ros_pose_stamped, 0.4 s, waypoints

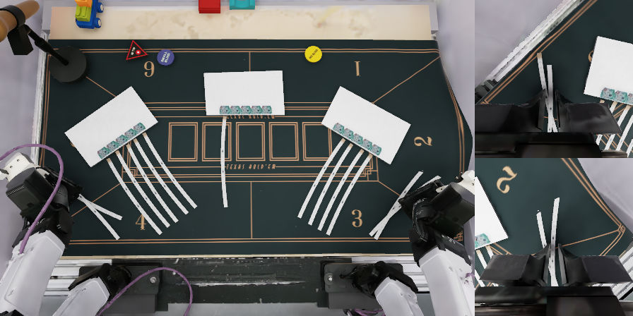R 198 -455 21, 40 -51 -76, -79 -61 -1, 20. L 235 459 19, 42 47 -77, 75 -66 0, 20. Camera 209 17 813, 12 -1 -99, -1 -100 1
right_pose: {position: {x: 0.1979, y: -0.4554, z: 0.0211}, orientation: {x: 0.841, y: -0.414, z: 0.313, w: 0.150}}
right_gripper: {position: 0.0196}
left_pose: {position: {x: 0.2349, y: 0.4591, z: 0.0193}, orientation: {x: -0.859, y: -0.386, z: -0.308, w: 0.137}}
left_gripper: {position: 0.0198}

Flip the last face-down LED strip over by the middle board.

right_pose: {position: {x: 0.1977, y: -0.4556, z: 0.0208}, orientation: {x: 0.841, y: -0.416, z: 0.313, w: 0.150}}
right_gripper: {position: 0.0133}
left_pose: {position: {x: 0.2346, y: 0.4588, z: 0.0190}, orientation: {x: -0.855, y: -0.389, z: -0.314, w: 0.138}}
left_gripper: {position: 0.0132}
